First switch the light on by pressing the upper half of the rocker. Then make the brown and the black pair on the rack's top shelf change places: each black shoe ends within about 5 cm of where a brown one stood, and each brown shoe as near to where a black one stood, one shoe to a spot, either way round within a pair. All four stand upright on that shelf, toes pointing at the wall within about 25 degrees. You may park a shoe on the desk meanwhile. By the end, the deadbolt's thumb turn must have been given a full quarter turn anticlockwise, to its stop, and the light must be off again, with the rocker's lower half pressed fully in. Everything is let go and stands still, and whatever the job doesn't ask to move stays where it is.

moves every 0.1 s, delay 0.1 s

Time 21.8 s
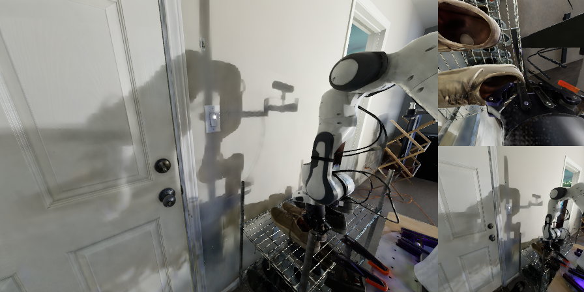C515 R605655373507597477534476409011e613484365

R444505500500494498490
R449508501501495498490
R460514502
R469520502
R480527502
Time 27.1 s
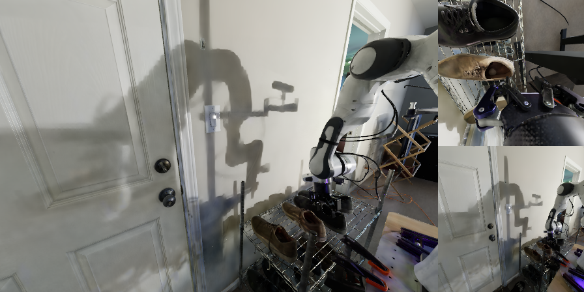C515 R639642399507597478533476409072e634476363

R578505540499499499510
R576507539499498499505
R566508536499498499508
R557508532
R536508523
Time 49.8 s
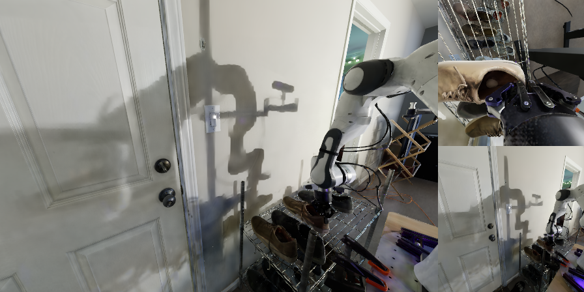C515 R638655398507597477529476407012e637487371

R561501523500485500490
R561501524499485500490
R560502524499485500490
R555504523499486500490
R551507522500487500490
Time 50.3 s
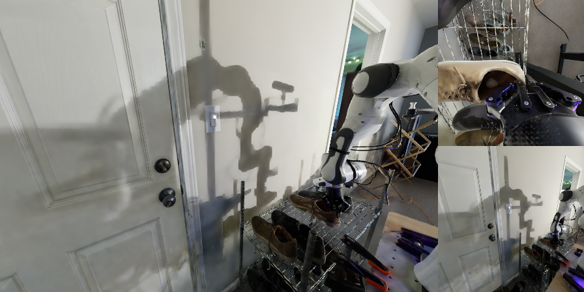C515 R661655407511597479546476414012e646489371

R540512518500491500490
R532517514500493499490
R521522510499496499490
R513526507
R506526505
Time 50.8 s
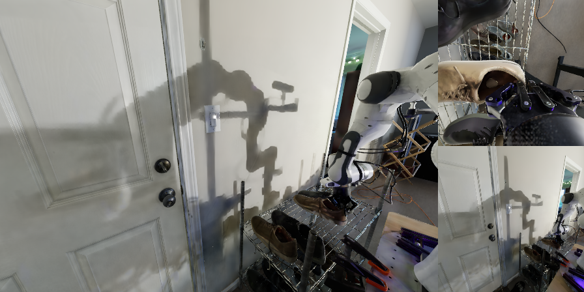C515 R673659412513597480552476418012e653494373

R503526504
R503522503
R502518503
R502511503
R502506504
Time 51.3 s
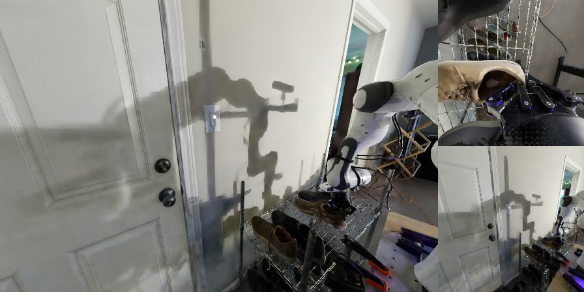C515 R674666412513597478553475419012e653501375

R502503504
R501502504
R501502503
R501502502
R500502501
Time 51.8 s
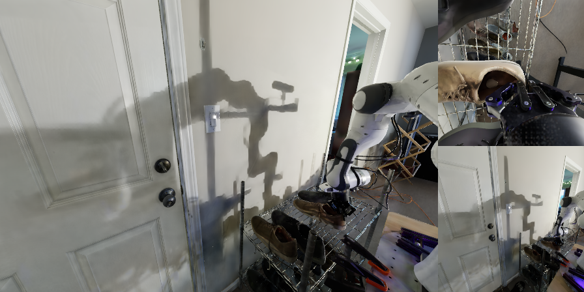C515 R674667412513597479553475419012e654502375

hold
hold
hold
hold
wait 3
R499500501501501500535
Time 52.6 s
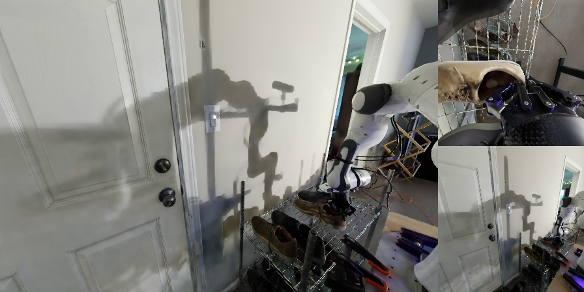C515 R675667412514597479553475419012e653502376

R499500500501501501535
R499500500500501501533
R500501496499501500524
R500501496499501500516
R500500496499501500507
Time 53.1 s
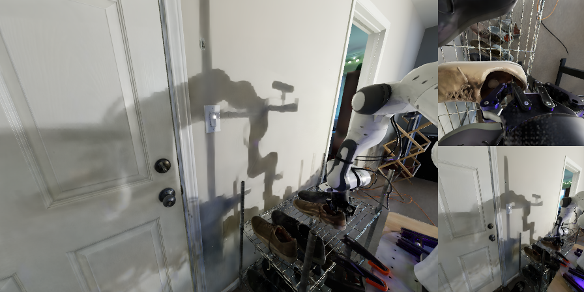C515 R674667413513597480553476419046e653502376

R500500497
R500499497
R500499498
R500499498
R500499498
R500499498
R500499498
R499487501
R498476504
R501459511
R503444516
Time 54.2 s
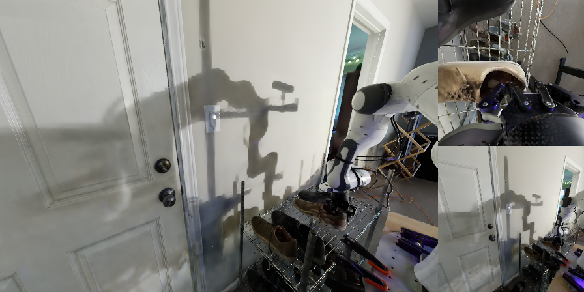C515 R675665414514597480553476418047e654500374

R513438524499498501500
R523437530499496501500
R538449537499492502512
R549463545499489502512
R557480552499485502521
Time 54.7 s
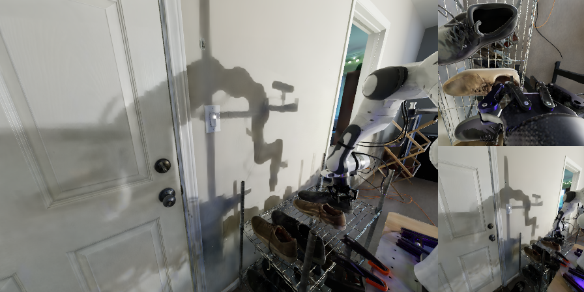C515 R685645425516597481556475421058e657491370

R561494557498483503513
R561504560498481503524
R559512562499481502516
R552515557499483502515
R544515551499485502506
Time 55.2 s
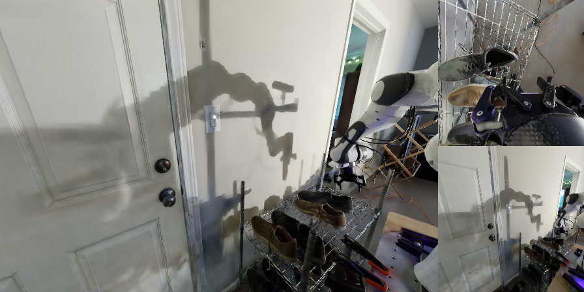C515 R708641443519597484570475433083e665498370

R528513538499489502505
R514510526499492502500
R504508517499495502500
R499506512499496502500
R498503509499497502500
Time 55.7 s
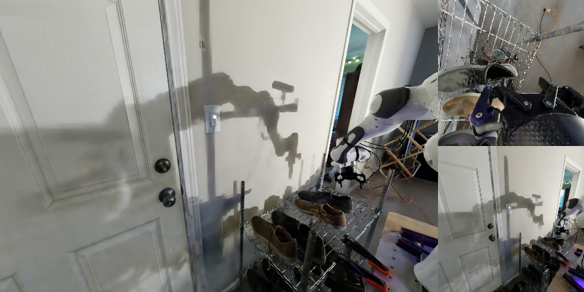C515 R715644450520597485575475439088e669508372

R499502508499497501500
R499502506
R499502504
R499502502
hold
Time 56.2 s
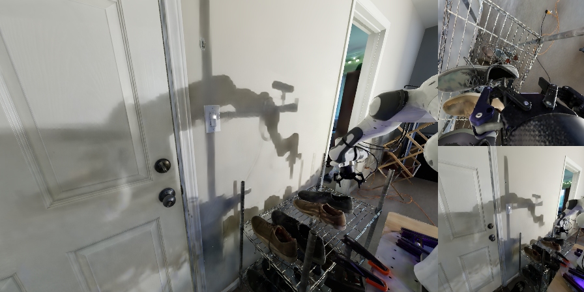C515 R715644452520597484577475441088e669510372

hold
hold
hold
hold
hold
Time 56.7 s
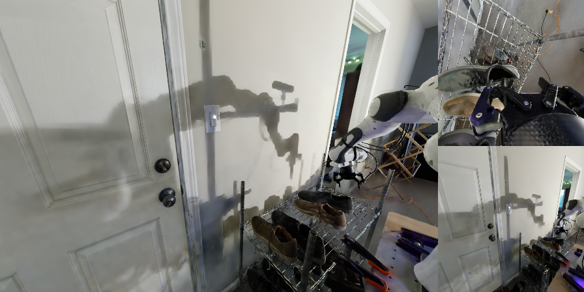C515 R715644453519597485577475441088e669511373

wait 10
R498507495500502500500
R496515491500505500500
R497530487500506500500
R500544486501506500500
R505552488501505499500
R509557492503503498500
R511549499503503498500
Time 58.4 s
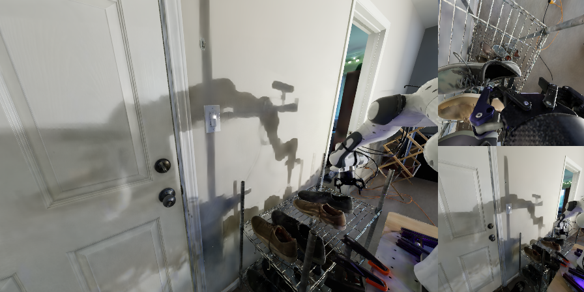C515 R713655446516597481575475439088e670515373

R511541504504502498500
R509527509504502498500
R508517511504502498500
R506510509504502498486
R503508506504502498486
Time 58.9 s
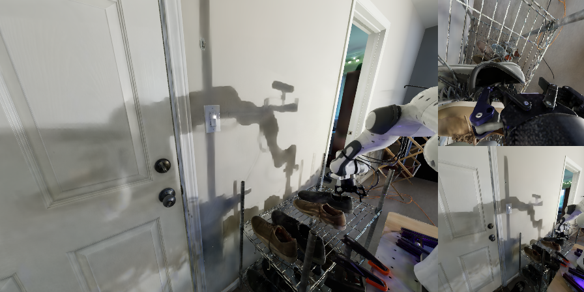C515 R714664445517597481574475438085e670522374

R503508504504502498460
R502508504504502498460
R502508504504501498460
R502508503503501498460
R502508503503501498460e504505498
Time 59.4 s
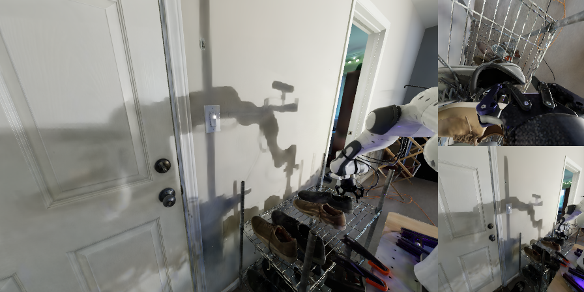C515 R715664445517597482574475438049e670523374

R502508502503501498460e504505498
R503507502503501499461
R502506501502501500470
R501503500501500500477
R501503500501500500477
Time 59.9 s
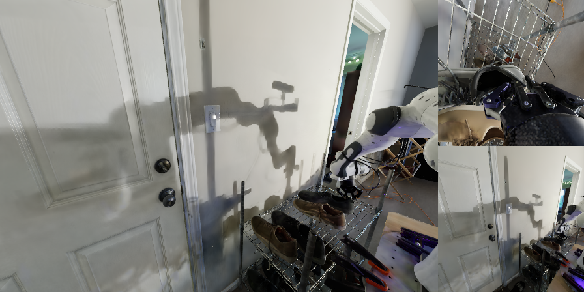C515 R715665446518597483573475437023e671523374

R501503500501500500477
R501503500
R501503500
R501503500
R501503500
R501501500
R501500500
R501491500
R501481500
R501463500
R501444500
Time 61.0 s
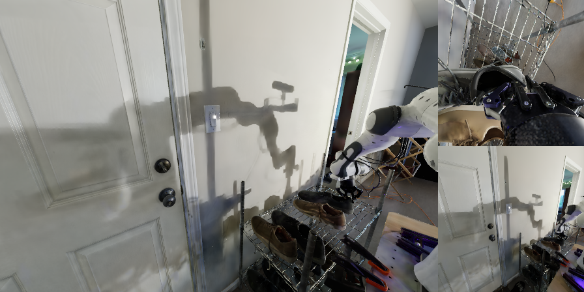C515 R715664446519597483573475437023e671520373

R500423500
R498409499
R496410495
R493417490497500502490
R492441487497499502490
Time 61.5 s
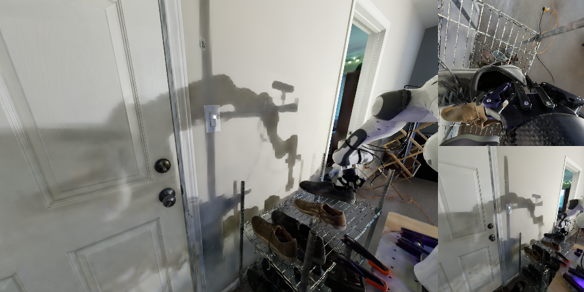C515 R717641449520597486572476435023e670507371

R492463486497499503490
R492480487497499503490
R493488488497499503490
R495489491497498502490
R496487495498498502490
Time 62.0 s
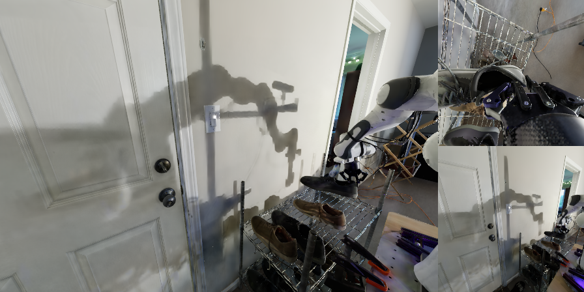C515 R716636447519597485572476435023e670499368

R497485497498499502490
R498487498
R499491498
R499497498
R499502499
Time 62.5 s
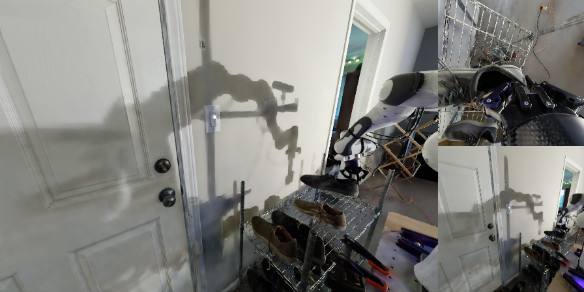C515 R715631446518597484573476436023e670497367

R499505499
R499504501
R500503502
R501502503
R501502503
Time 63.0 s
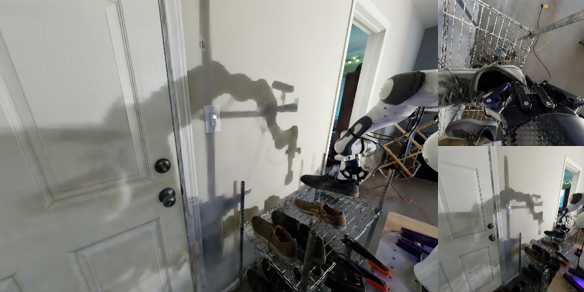C515 R715632445517597483573476436023e670496367

R501502503
R502502503
R502502503
R501502503
R502502503
R502502503
R502502503
R501501503
R501501502
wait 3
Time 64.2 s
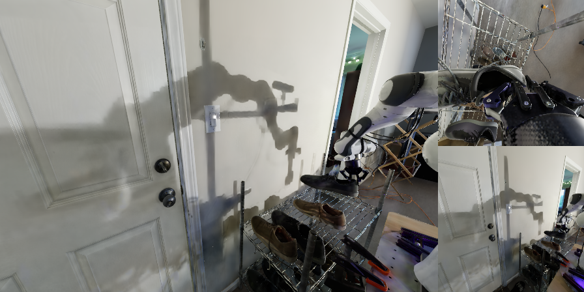C515 R715632446517597484573476436023e669496367

hold
R490495493
R480491487
R461487474500504499490
R446482461500507499490
R431480448500513499490
R423479439500517499490
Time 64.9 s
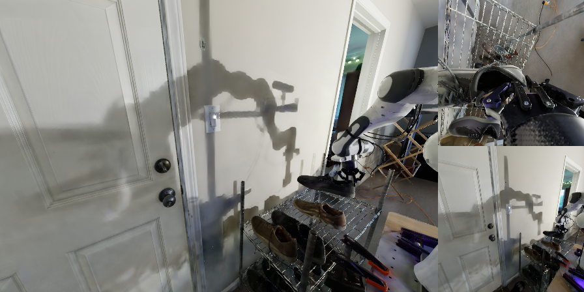C515 R703632442516597483571476433023e665491366

R418480432500521499490
R417482428500522499490
R417484427501523499490
R418484427501524498490
R420485429501523498490
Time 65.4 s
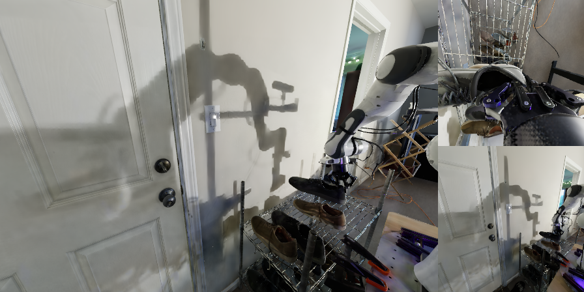C515 R673631423511597478552475418023e654478362

R422486431501522498490
R428490437502518498490
R435494442502515499490
R448503451502510499490
R459511458502507499490
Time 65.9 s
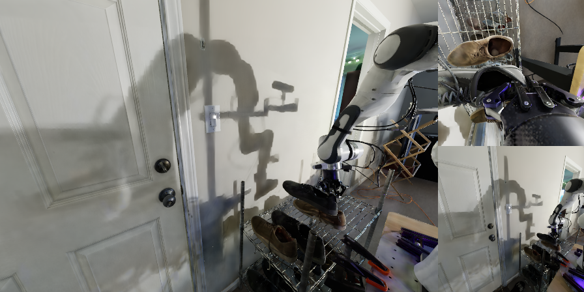C515 R646632404507597475535474410023e644471358

R473523469502505499490
R482534477502503499490
R491548485502502499490
R497559489
R500562493
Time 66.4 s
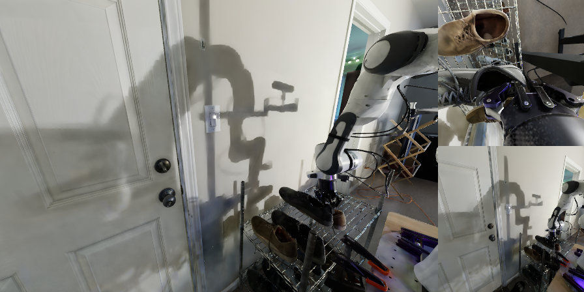C515 R638643396506597476532476408023e640477363

R501562497
R501554500
R500545502
R500533502
R500523502
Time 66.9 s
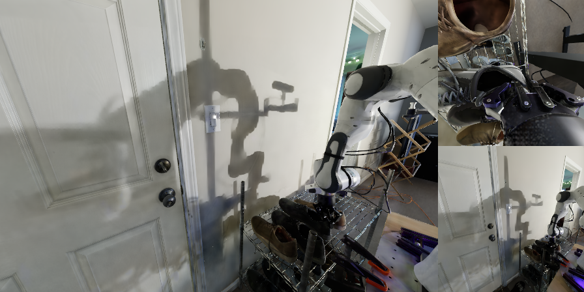C515 R639662395506597476531475408023e638491373

R500512501
R500505500
hold
hold
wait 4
R499501499501500499523
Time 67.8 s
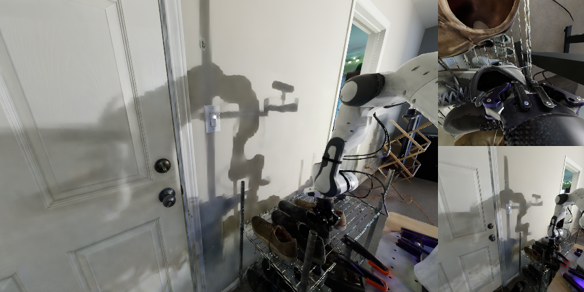C515 R639665396507597476531475408023e638495375

R499501499501500499523
R499501499501500499523
R499501496501500499515
R500501493500501499507
R500501493
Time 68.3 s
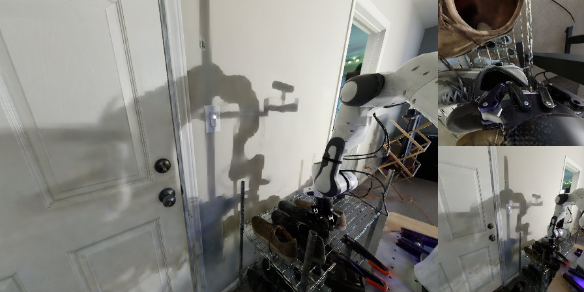C515 R638665397507597477531476408046e638495375

R500501493
R500500495
R500499497
hold
hold
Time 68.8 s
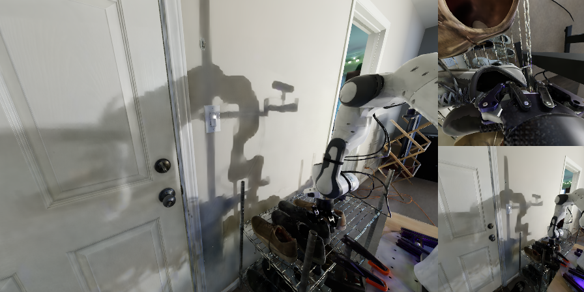C515 R638666395507597477530475408046e638495375

hold
R499487503
R498476506
R490459506
R482446503
R466441493498499500500
R453441484
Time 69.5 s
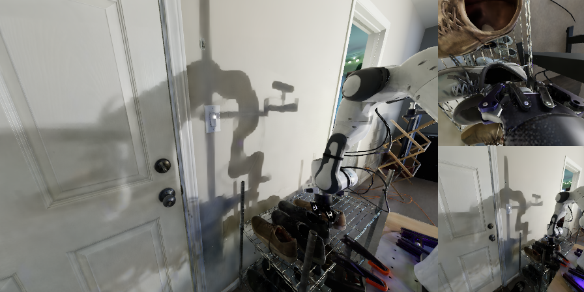C515 R633655399507598479531478408046e634487371

R438453473497498499506
R428465465497497499506
R421478459497495499510
R419487458497495499506
R422491461497495499510
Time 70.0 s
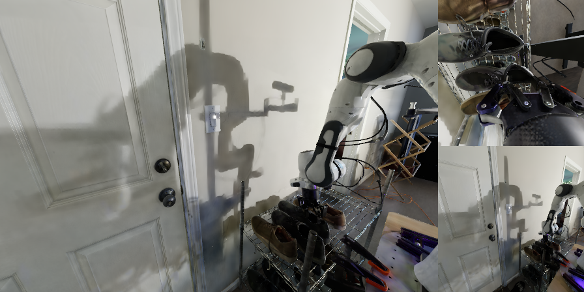C515 R608646389508598479537478410059e624478364

R426493465498495499505
R437494471498496499506
R447495476498497499500
R468495486
R484495496
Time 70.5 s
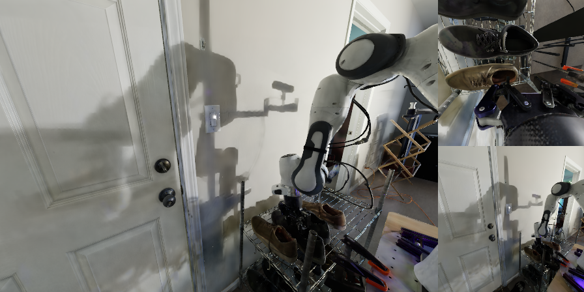C515 R583646377509597480543478412067e611478360

R496496502
R501496504498502498500
R501496503498501498500
R502496503498501498500
R501496502
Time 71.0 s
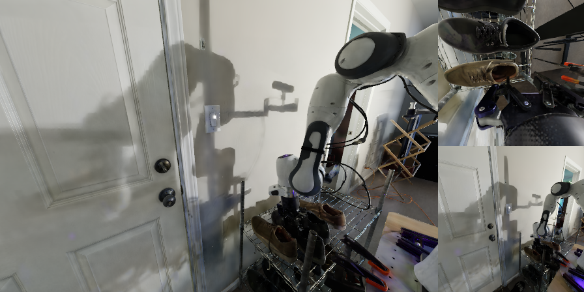C515 R582646377510597479542477412067e610478360

R500497501
R499497500
R499498499
hold
hold
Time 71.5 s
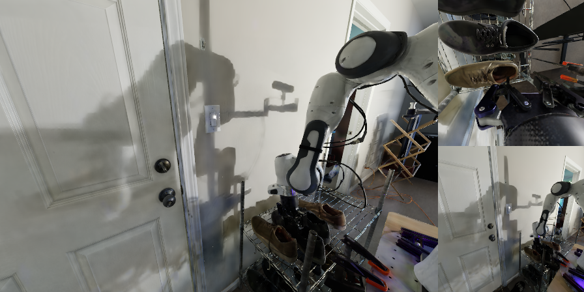C515 R582645378511597478541476412067e610478359

hold
hold
hold
hold
hold
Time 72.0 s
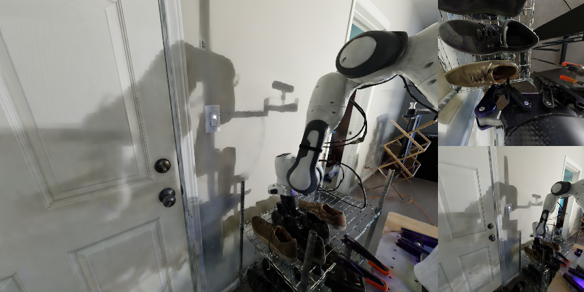C515 R582645378511597478542476413067e609479360

hold
R501510496
R502520494
R503536491
R504550490
R503558491
R502561494502501501500
R500553498
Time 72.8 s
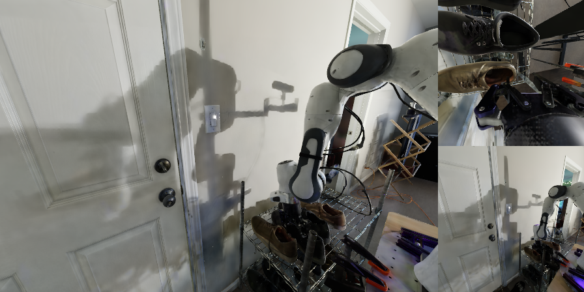C515 R584655372511596476542473413067e606485364

R499545501
R498531504
R497521506503500500500
R497514507503500500486
R497510508503500500486
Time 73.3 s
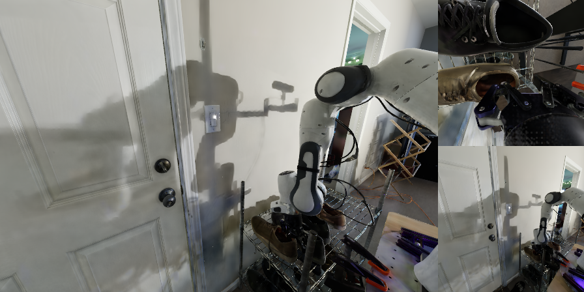C515 R585664371510596475541473413063e603494368

R498510506503500500489
R499510505503500500500
R499509504
R499508502
R499505501
